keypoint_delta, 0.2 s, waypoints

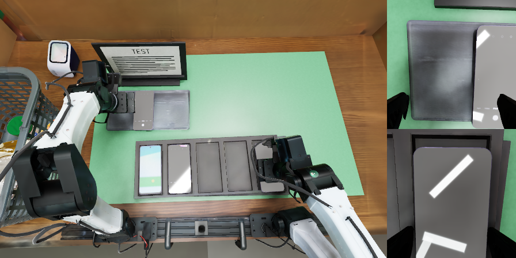R 254 722 121, -1 96 27, 100 -1 6, 75. L -262 708 336, -1 94 33, 100 1 2, 93. Camera 791, 0 94 33, 100 0 0

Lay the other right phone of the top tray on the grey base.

R499481506510494514487495512 L500500500505500500496500500
